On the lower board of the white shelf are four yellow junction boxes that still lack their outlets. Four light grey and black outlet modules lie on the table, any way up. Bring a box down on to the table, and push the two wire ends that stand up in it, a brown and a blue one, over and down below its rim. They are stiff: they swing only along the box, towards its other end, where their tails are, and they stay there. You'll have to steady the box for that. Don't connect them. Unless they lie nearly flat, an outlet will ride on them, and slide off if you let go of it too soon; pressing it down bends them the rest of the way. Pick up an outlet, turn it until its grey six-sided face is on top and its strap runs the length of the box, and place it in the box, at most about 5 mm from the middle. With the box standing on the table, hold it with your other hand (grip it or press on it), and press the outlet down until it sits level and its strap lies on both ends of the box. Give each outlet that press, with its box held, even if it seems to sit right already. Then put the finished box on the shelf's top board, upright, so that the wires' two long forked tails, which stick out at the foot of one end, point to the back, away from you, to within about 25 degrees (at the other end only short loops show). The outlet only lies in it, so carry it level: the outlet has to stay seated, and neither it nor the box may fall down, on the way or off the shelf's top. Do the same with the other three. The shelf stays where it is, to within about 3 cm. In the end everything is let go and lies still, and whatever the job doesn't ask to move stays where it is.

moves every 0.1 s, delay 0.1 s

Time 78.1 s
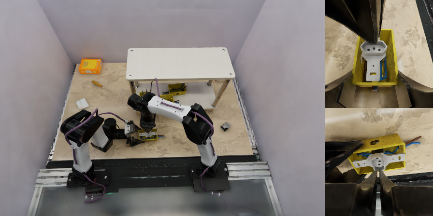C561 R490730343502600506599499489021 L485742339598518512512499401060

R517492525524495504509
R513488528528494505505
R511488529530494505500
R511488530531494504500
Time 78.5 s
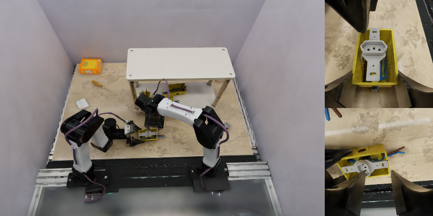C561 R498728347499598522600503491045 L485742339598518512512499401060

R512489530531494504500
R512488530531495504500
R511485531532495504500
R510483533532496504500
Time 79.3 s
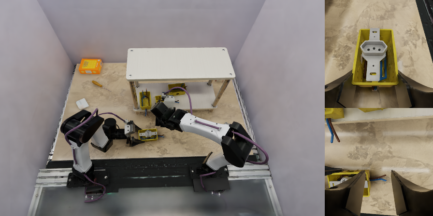C561 R510722355488576564599512504045 L485742339598518512512499401060

R515476533533499503500
R516474533533499503500 L500489500
R516472532533500503500 L500477500499501500490
R512473529530499503500 L500463501
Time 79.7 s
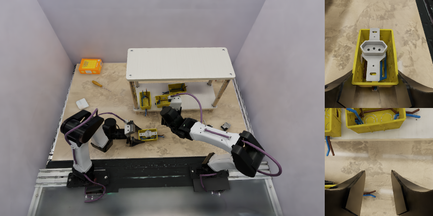C561 R517720360485558580599512510045 L485742339598518511512498401060

R509473527528498504500 L501453502
R504474523524497504500 L501460502
R505478521523498504500 L501463503496499502490
R504480519522497503500 L500465503494498503490
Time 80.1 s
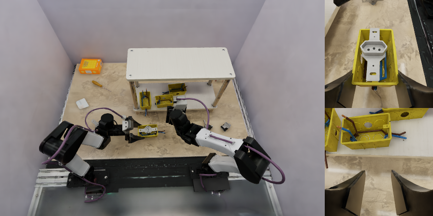C561 R522717365483541590598511513045 L485727340598515511511503401060

R505483518521498503500 L500461503494498503490
R503481518520498503500 L500456505495497503490
R499479518519498504500 L500455506495496503490
R497479518517497504500 L500458505494495503490
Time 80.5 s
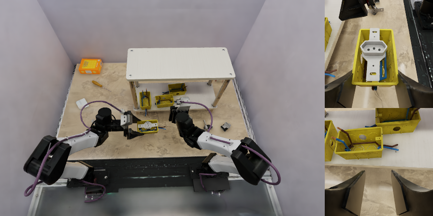C561 R526716369483528595598509515045 L486713340598516511511503401060

R496487521512498503500 L499459505494494503490
R495494524508499502500 L499457505494494503490
R493500527504499501500 L499455505495494503490
R491496521504498502500 L499452505496493502490
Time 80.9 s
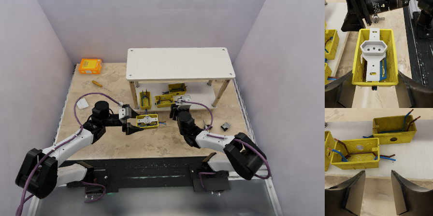C561 R527717374484523596599508514045 L486700341598516513513501401060

R489485517507498504500 L499452504496493502490
R488479512509497505500 L499453504496493502490
R489480510508497504500 L499452506496492502490
R490483509507497504500 L499451507496492502490
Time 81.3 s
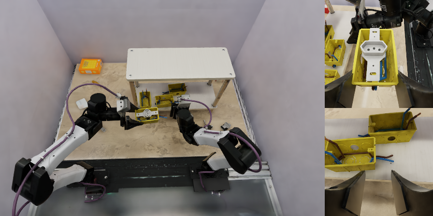C561 R528719377485524596599507514045 L486686342597517516516500401060

R491484508506498503500 L498453506496492502490
R491485507506498503500 L497453507497491502490
R494487506505499503500 L497453507497491502490
R497491504504500502500 L497453508497490502490
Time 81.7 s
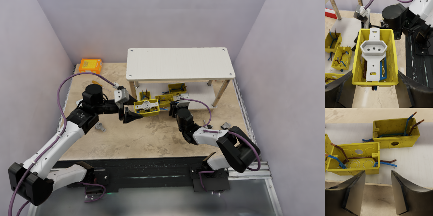C561 R526717378483520596598508516045 L486671343596517520520499402060

R499495502 L497453511497489502490
R500498500 L497455513497487502490
L496457515496485502490
L496471512497488502490
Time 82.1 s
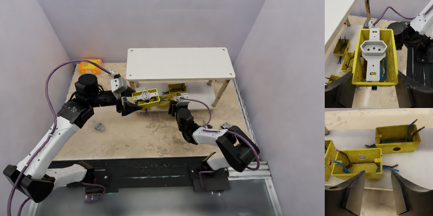C561 R525714379482517597598510516045 L486656345595517527527500404060

L495471515497485501490
L494469519498483501490
L494460523498480501490
L492454529501475499490
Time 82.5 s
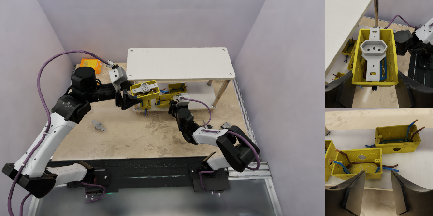C561 R525714379482517597598510516045 L486647348591519536537498407060

L490456532501471499490
L489466536500468499490
L488473540499467499490
L486480542500466499490
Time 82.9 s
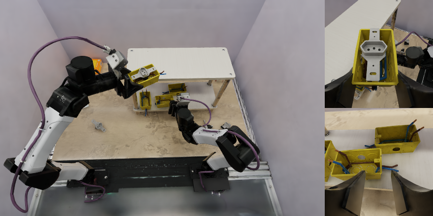C561 R525714379483517597598510516045 L485635355583518553554500416060

L485482543501465498490
L484482542502465497490
L483480541503464496490
L481482539504464496490
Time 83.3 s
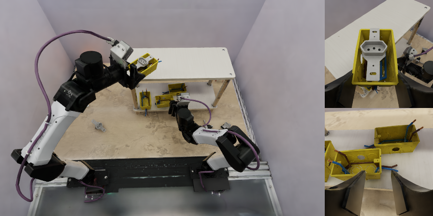C561 R525714379483517597598510516045 L485633365566520572574500433060

L480485538504464496490
L480488536503464496490
L480488536504464496490
L480488534504464496490
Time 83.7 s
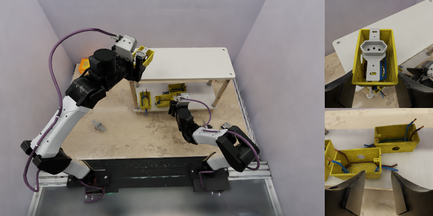C561 R525715379483518597598509516045 L483634375544521587589501455060

L479490531504464496490
L479490529504464496490
L479492527504464496490
L483493527505466495490
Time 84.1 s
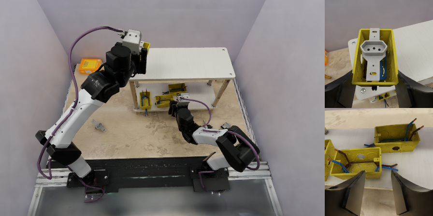C561 R525715379483518597598509516045 L482636384519521596598502481060

L487494526506468494490
L491502520506479494490
L493510514506488494490
L490516506505493495490
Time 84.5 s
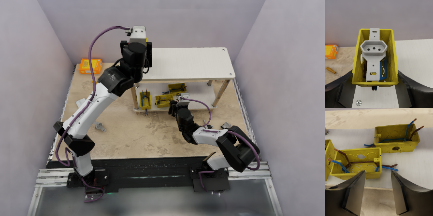C561 R525715379483518597598509516045 L482640392498519598600502501060

L488510503506495495490
L486495501507495493490
L485484501509495492490
L485478501509495492490
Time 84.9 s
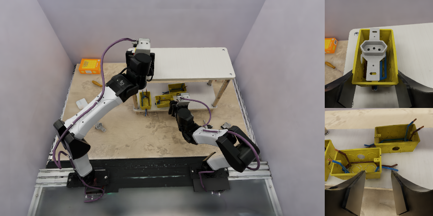C561 R525715379483518597598509516045 L483653393497523597600505502060

L486482501507495494490
L486485501506495495490
L486488501505495496490
L486491501505495496490
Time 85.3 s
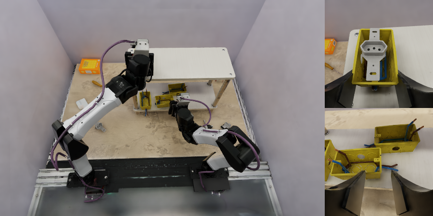C561 R525715379483518597598509516045 L483654394497521598600504502060

L486489501505495496490
L485492501504495497490
L485493501504495497490
L486492501503495498490
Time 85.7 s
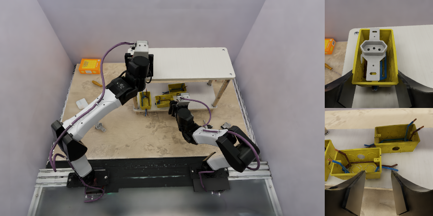C561 R525715379483518597598509516045 L483655394497520598600502502060

L486492501503495498490
L486492501502495499490
L486492501502495499490
L486492501502495499490
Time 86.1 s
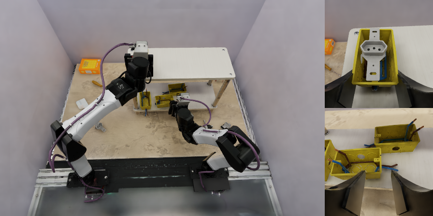C561 R525715379483518597598509516045 L483655394497519598600501502060

L487492500502495499490
L489492499502496499490
L492492498502497499490
L496493498
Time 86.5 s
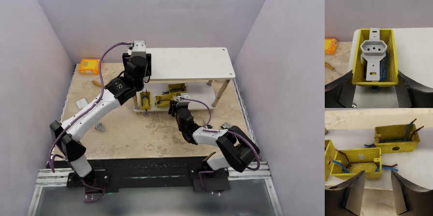C561 R525715379483518597598509516045 L480654394495519598600501505060

L498495499
L500498500
L502500501
L502500501
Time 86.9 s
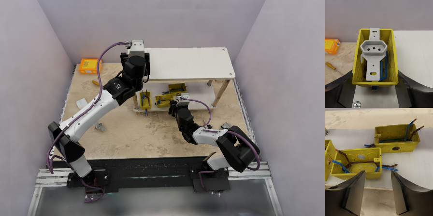C561 R525715379483518597598509516045 L479653394493518598600501507060

L502500501
L502500501
L502500501
L502500501
L502500501
L502501500
L502501500
L501504501
L501507501499500501490
L501511501
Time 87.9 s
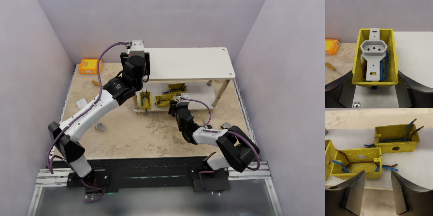C561 R525715379483518597598509516045 L479652394493517598600500507060

L500510501
L500508501
L500503500
hold
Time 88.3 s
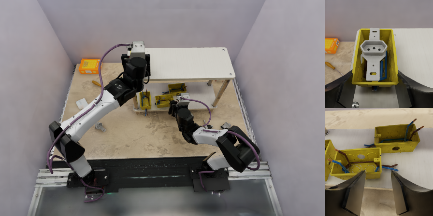C561 R525715379483518597598509516045 L479655394493518598600501507060

hold
hold
R497506505495498499500 L499501500500499500519
R495513510490497498500 L500501500500499500519
R494512516488497498500 L499501500500499500518
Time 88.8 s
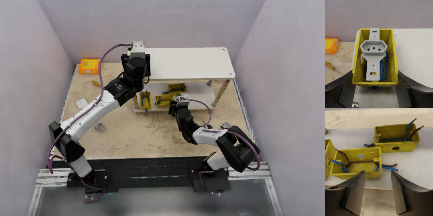C561 R525715379482519597598509516045 L479655394493518598600501507068

R493507522489498499500 L499503500
R496508524489500499500 L497504490497498503500
R496512522488500499500 L494505481496497504500
R497514522487500499500 L495503474496497504500
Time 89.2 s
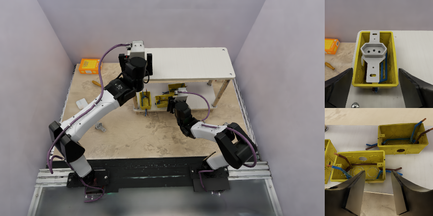C561 R523716384481527594598509518045 L478654394492517598600500509077

R498514521487499499500 L497499469497499503500
R499511516490499499500 L499498475498500502500
R499511511491499499500 L499499479
R499512507492499499500 L499501483498499503500
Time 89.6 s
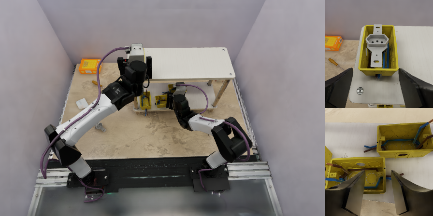C561 R522719389481536591598509517045 L478652388490517598600500510077

R500511507493500499500 L501504483497500503500
R500508507495500500500 L501505485497500503500
R500504508496501500500 L501504486497501503500
R500503509497501500500 L500503487498501502500
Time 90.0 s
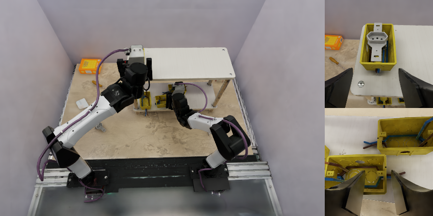C561 R521721389480541589598509518045 L478651384490517598599500510077

R500503510497501500500 L502502487498502502500
R501503510497501500500 L503502487498502502500
R501503511497501501500 L504500488498502502500
R502502510 L503502490498501502500
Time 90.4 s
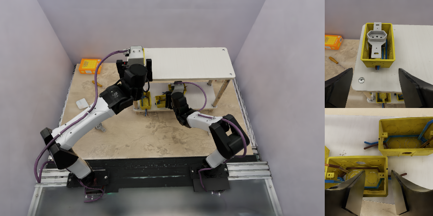C561 R521722390480543588598509518045 L479649382491516598600499509077

R502502509 L502503492498501502500
R502501507 L500503494
R502500507 L500503494498501502500
R502500507 L499503494498501502500
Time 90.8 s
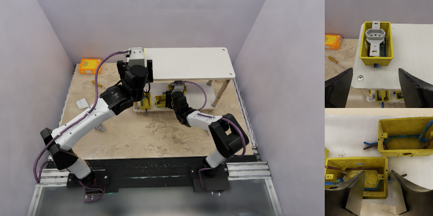C561 R521722390480543588598509518045 L480649381492516598600499509077

R502500507 L500503495498501502500
R501500506 L500503495498501502500
R501500504 L501503497
L500503498
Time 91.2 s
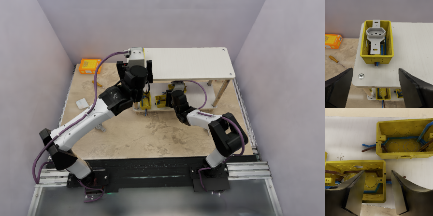C561 R521722392480544588598510517045 L479650380492517598600500508077

hold
hold
hold
hold
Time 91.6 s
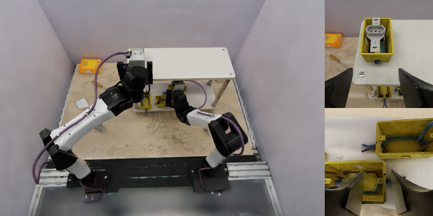C561 R521722392480545587598510517045 L479650380492518598600501508077

R500500500501500500460
R500500500501500500460
R500500500500500499466
R500499500501500500487
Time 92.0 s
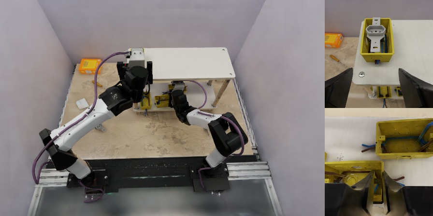C561 R521722392480545587598510517014 L479650380492518598600501508077

R500499500501500500486
R500499501501500500486
R500499500
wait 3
R502489500507502500490
R504478498513503500490
R506479491513504500490
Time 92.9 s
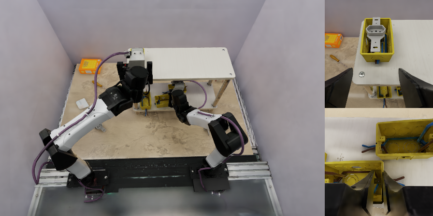C561 R521722393481543588598510516014 L479650380492518598600501508077

R506480482512504500490
R504485471507503499490
R505493463503502498490
R507499466500502498490
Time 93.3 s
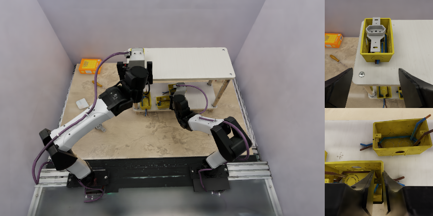C561 R523719387484536592599508514014 L479650380492518598600501508077

R508502461498503497490
R509505456496505497490
R507506463496504497490
R501507462497505498490
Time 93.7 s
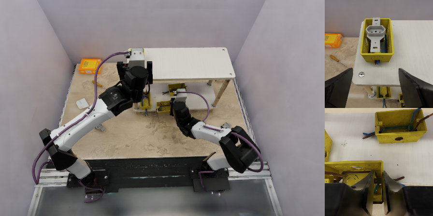C561 R523718377484536592599507514014 L479650380492518598600501508077

R498510462497507499490
R495514460496506498490
R491515459496506499490
R492515463497508499490
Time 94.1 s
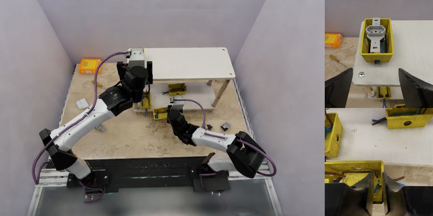C561 R519718367484537592599507514014 L479650380492518598600501508077

R491517464498509498490
R487520465498508497490
R485521468497509497490
R482517470498509498490
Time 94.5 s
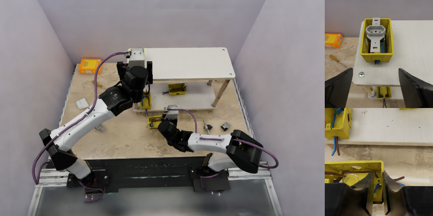C561 R512723355485539591599507513014 L479650380492518598600501508077

R477512474499508501490
R479510478500507502490
R485510482500507501490
R494512489500505501490
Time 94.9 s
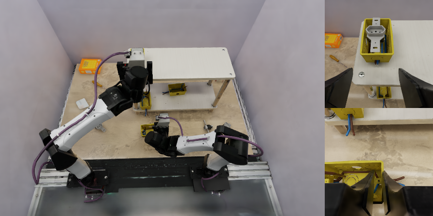C561 R502729347486543589599509511014 L479650380492518598600501508077

R500513495501504501490
R504513499501503500490
R504512499
R507513499
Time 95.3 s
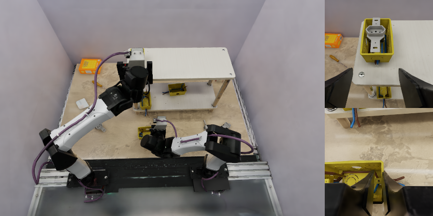C561 R499732345487544589599512509014 L479650380492518598600501508077

R509513498501502497490
R511513498501502497490
R511513498501502496490
R511514498501502496490
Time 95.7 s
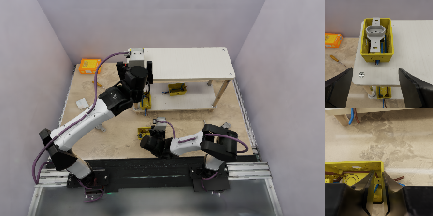C561 R499735345487544589599513509014 L479650380492518598600501508077

R510512498501501496490
R510509498501501496490
R510506498502501496490
R510504498501501496490
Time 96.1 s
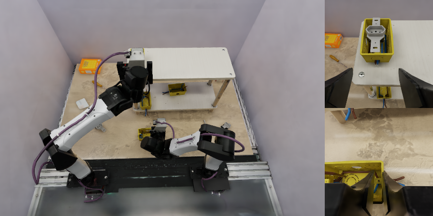C561 R499737345487544589599512509014 L479650380492518598600501508077

R510505498501501496490
R511505498501502495490
R510504498501501496490
R508503499501501496490
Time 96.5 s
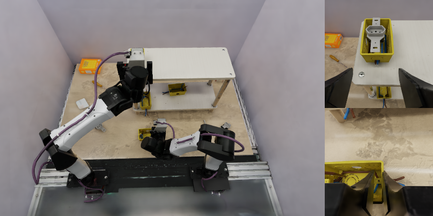C561 R500738345487544589599512509014 L479650380492518598600501508077

R507502499501501497490
R504501499
R502500499
hold
